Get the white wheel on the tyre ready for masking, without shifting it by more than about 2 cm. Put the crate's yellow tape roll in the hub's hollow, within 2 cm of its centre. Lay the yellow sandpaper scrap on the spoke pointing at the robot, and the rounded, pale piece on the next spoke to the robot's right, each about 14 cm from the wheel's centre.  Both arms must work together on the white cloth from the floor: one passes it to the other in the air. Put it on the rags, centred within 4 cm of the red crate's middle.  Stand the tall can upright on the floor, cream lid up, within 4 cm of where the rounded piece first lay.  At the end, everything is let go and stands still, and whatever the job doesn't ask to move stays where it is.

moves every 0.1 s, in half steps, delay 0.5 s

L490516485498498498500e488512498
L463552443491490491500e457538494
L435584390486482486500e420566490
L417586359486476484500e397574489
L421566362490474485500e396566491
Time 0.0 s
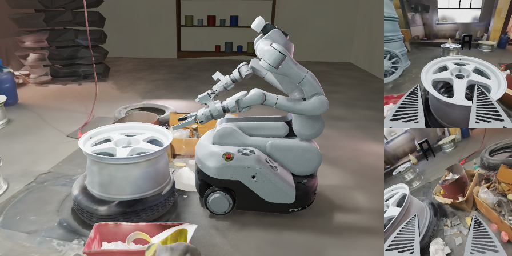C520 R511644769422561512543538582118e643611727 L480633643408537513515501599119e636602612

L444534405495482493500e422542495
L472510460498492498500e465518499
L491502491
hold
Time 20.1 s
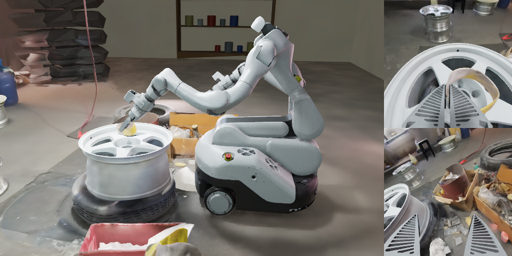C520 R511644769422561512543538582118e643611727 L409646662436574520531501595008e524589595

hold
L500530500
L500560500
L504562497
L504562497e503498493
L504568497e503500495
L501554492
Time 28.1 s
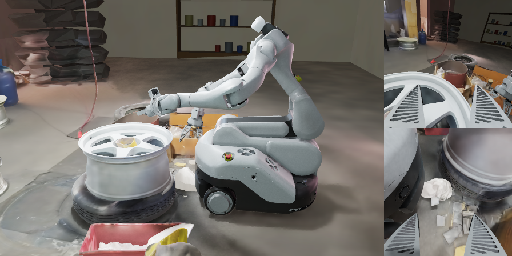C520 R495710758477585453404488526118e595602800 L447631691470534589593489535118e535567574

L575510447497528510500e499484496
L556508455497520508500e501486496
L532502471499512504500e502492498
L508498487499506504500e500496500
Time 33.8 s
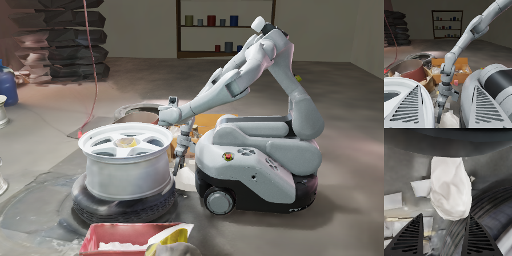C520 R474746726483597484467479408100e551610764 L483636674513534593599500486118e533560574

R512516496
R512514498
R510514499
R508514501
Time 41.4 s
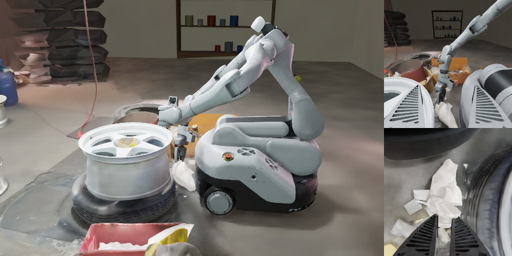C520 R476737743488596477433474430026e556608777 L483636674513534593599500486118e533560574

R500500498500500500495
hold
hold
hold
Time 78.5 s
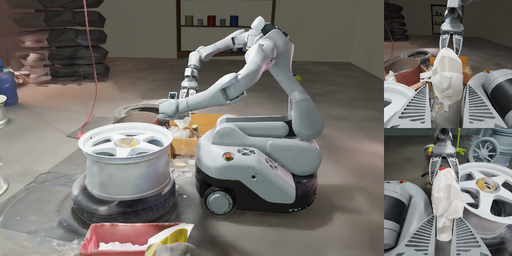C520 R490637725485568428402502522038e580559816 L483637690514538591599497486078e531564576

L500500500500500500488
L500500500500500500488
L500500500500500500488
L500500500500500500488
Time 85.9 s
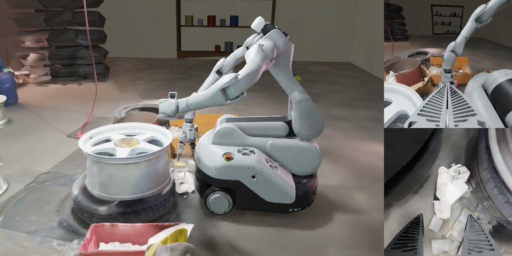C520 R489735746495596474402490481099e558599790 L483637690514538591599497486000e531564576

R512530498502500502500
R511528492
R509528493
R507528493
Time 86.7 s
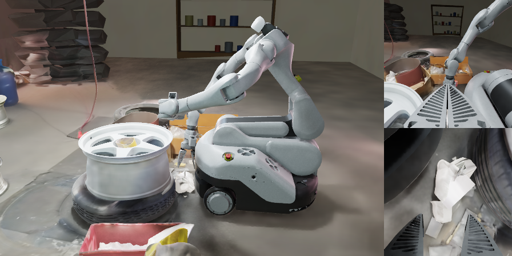C520 R490747745491597476403486481099e559605784 L483637690514538591599497486000e531564576

R507518493
R507510493
R505510493
R505512493
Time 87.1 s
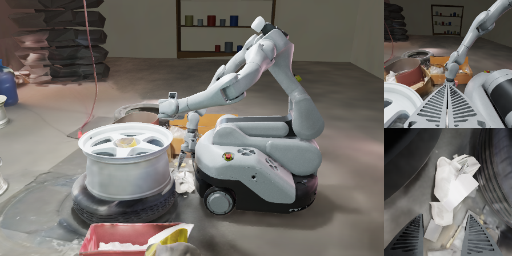C520 R489751744489597476403485480099e559607781 L483637690514538591599497486000e531564576

R505512491
R503510492
R503510493
R503508493
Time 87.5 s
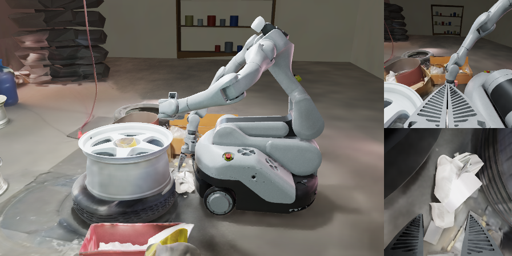C520 R490753744490597477403485480099e559609778 L483637690514538591599497486000e531564576

R503508492
R501508492
R503508492
R503508492
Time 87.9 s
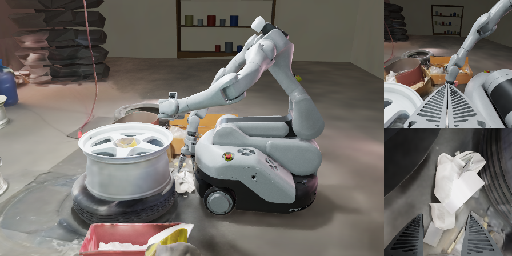C520 R490755744490597477403485480099e558610775 L483637690514538591599497486000e531564576

R503508492
R503508492
R503508493
R503508493
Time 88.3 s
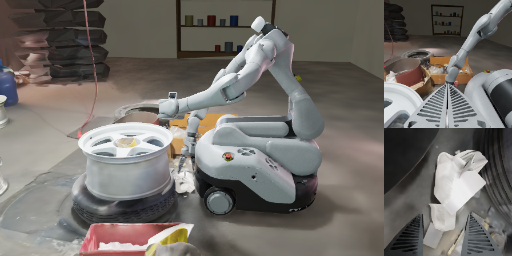C520 R489756743490597477403485480099e558611773 L483637690514538591599497486000e531564576

R503506492
R503504492498500500492
R503502493498500500492
R503500495498500500484
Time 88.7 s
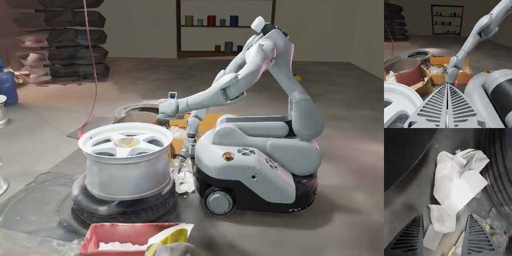C520 R489758743490597477403485480099e558612771 L483637690514538591599497486000e531564576

R504500497500500500484
R504500497500500498484
R502502500500500500484
R502500498498500500484
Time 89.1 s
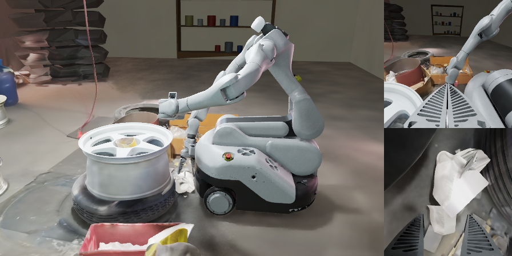C520 R489758742489597476403485480091e558613769 L483637690514538591599497486000e531564576

R504500497500500500484
R502500500500500500484
R498500502500500500484
R498500502500500500484
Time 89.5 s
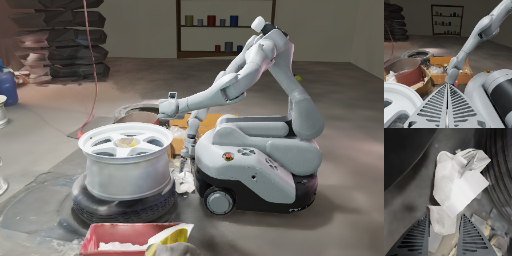C520 R489758742489597476403485480060e558613769 L483637690514538591599497486000e531564576

R500500498500500500484
R502500498500500500484
R500500500500500500492
R498500502500500500492
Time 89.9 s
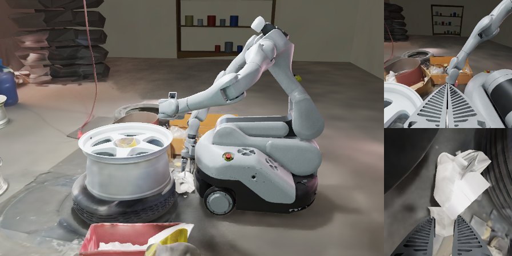C520 R490758742489597476403485480039e558613769 L483637690514538591599497486000e531564576

R500500502500500500492
hold
hold
hold
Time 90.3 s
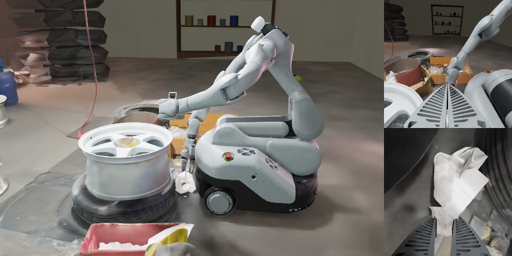C520 R490758742490596476403484480037e558613769 L483637690514538591599497486000e531564576

hold
hold
hold
hold
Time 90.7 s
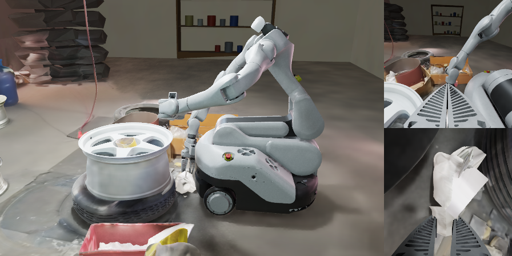C520 R490758742490596476403484480037e558613769 L483637690514538591599497486000e531564576

hold
hold
hold
hold
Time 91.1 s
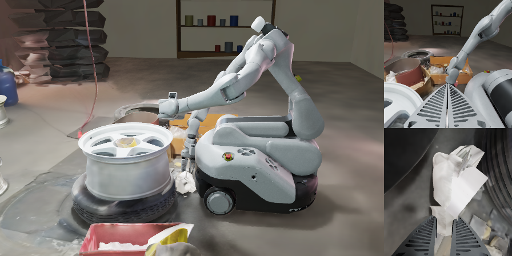C520 R490758742490596476403484480036e558613769 L483637690514538591599497486000e531564576

hold
hold
hold
hold
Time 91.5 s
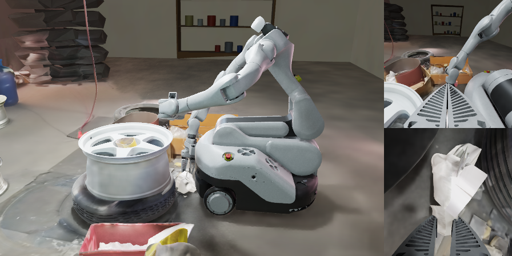C520 R490758742490596476403484480035e558613769 L483637690514538591599497486000e531564576

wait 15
R500500500500500500490
hold
hold
hold
hold
hold
hold
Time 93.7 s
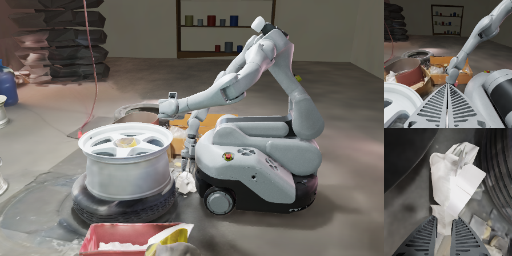C520 R490758742490596476403485480035e558613769 L483637690514538591599497486000e531564576

hold
hold
hold
hold
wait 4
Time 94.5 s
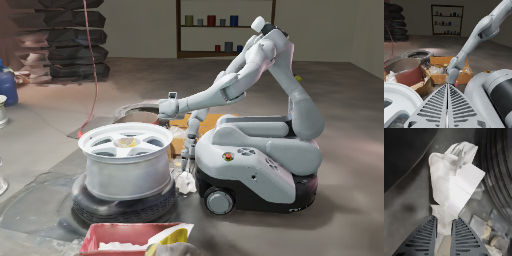C520 R490758742490596476403484480035e559612771 L483637690514538591599497486000e531564576

R501486504
R503472508
R502464516
R503464518
R501464518
R502464516
R501478508
R499492506
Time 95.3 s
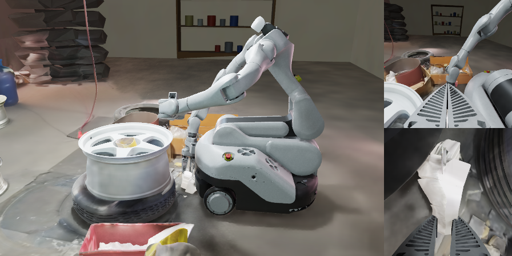C520 R491753742490596475403484480034e559609778 L483637690514538591599497486000e531564576

hold
hold
hold
hold
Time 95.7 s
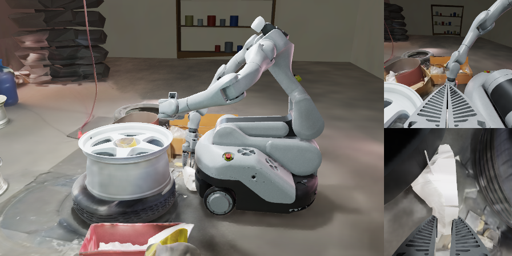C520 R491748745489596476403484480034e560606784 L483637690514538591599497486000e531564576

hold
hold
hold
hold
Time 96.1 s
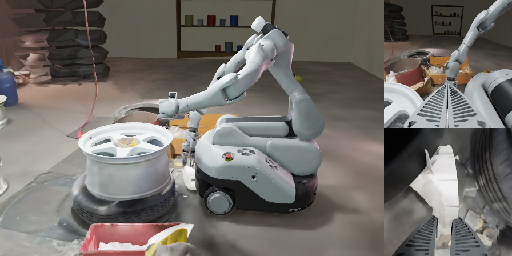C520 R491748745489596476403484480034e560605785 L483637690514538591599497486000e531564576

hold
hold
hold
hold
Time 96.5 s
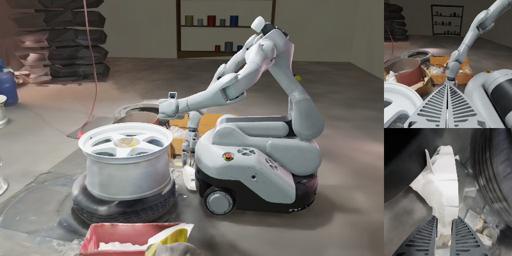C520 R491748745489596476403484480034e560605785 L483637690514538591599497486000e531564576

hold
hold
hold
hold
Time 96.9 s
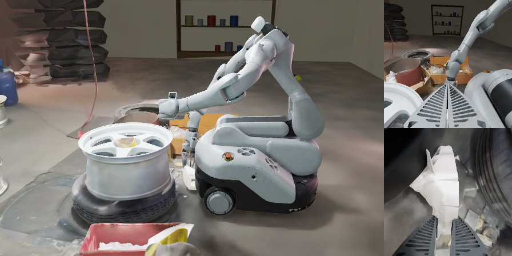C520 R491748745490596476403484480034e560605785 L483637690514538591599497486000e531564576

hold
hold
hold
hold
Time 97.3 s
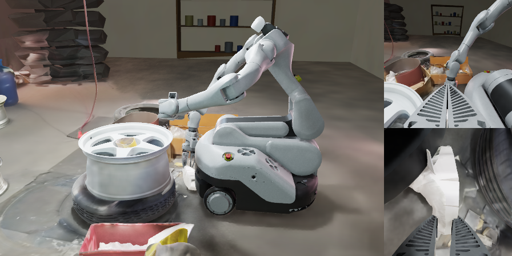C520 R491748745490596476403484480034e560605785 L483637690514538591599497486000e531564576

hold
hold
hold
hold
hold
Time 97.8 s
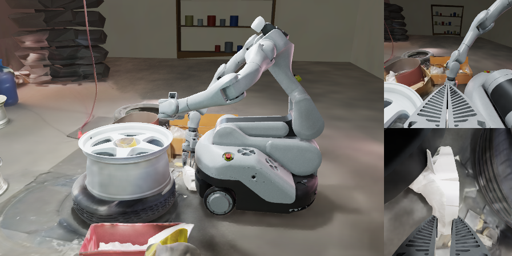C520 R491748745490596476403485480034e560605785 L483637690514538591599497486000e531564576

hold
hold
hold
hold
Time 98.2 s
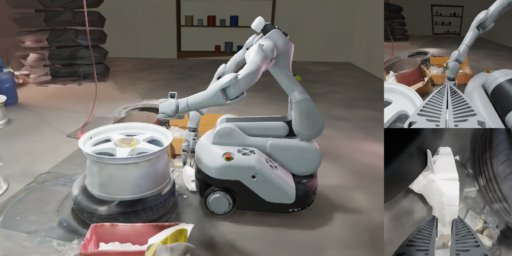C520 R491748745490596476403485480034e560605785 L483637690514538591599497486000e531564576

hold
hold
hold
hold
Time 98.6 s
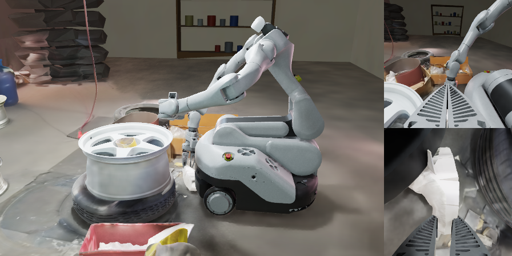C520 R491748745490596476403485480034e560605785 L483637690514538591599497486000e531564576

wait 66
R495502509500506500490
R487502520500512500490
R487502522500512500490
R489504522500510500490
R487504524500512500490
R489502520500512500490
R493502519498510498490
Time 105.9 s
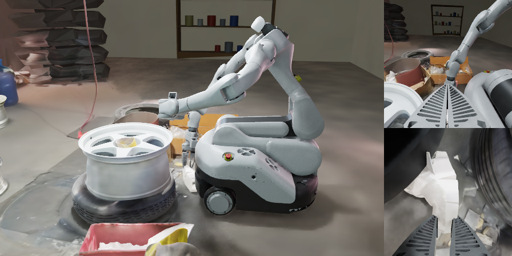C520 R490748746489596476403484483033e560605785 L483637690514538591599497486000e531564576

R494500527498512498490
R498498527496512499490
R500500524496508499490
R502498524495508497490
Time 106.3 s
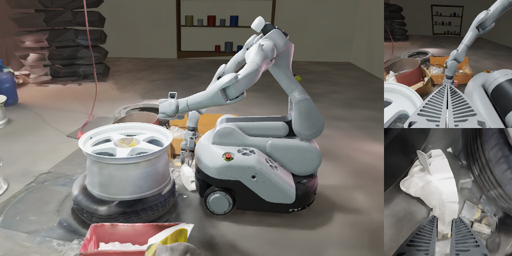C520 R487748751487596477402485492033e560606784 L483637690514538591599497486000e531564576

R501492522495508495490
R500490524495508497490
R498490527493510497490
R499494520495508497490
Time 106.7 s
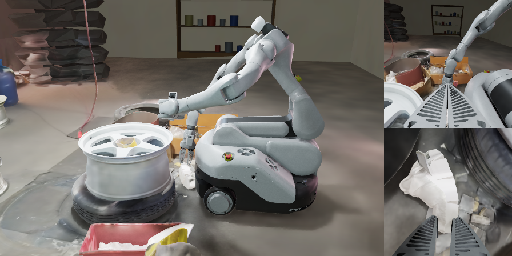C520 R486748756486596476401485498033e561606785 L483637690514538591599497486000e531564576

R499470522496508488490
R498442527495510481490
R482410529498508476490
R481396523500506472490
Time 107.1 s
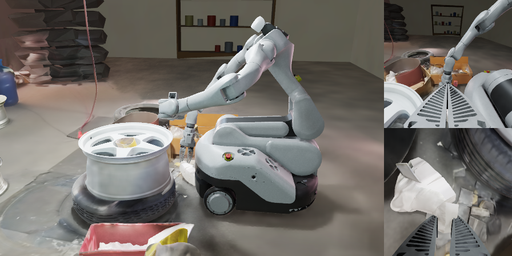C520 R486746761487595473401488505032e561605786 L483637690514538591599497486000e531564576

R477430509500504484490
R480474503
R496496499
hold
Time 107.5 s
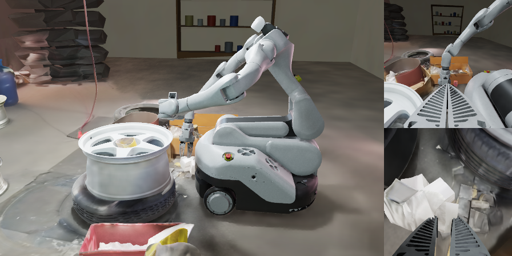C520 R488737766499596472401502510032e558602787 L483637690514538591599497486000e531564576

hold
hold
hold
hold
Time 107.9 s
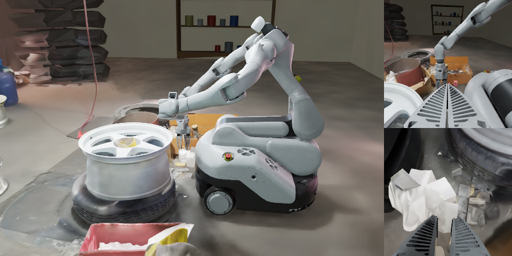C520 R486728767506596471401509512032e553598788 L483637690514538591599497486000e531564576

hold
hold
hold
hold
